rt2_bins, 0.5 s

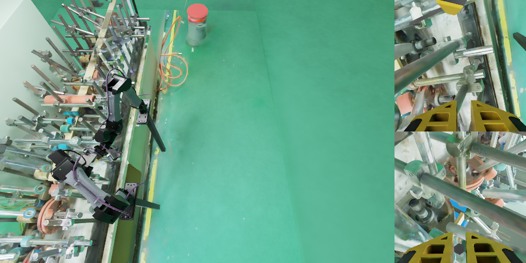R 197 89 979, 53 71 -46, 3 52 85, 6. L 173 189 1099, 26 -15 -95, -92 27 -30, 7. Camera -406 389 2034, 1 -42 -91, -100 -2 0

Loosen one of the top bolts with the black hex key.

0 129 115 128 130 129 164 255 128 128 128 128 128 128 236
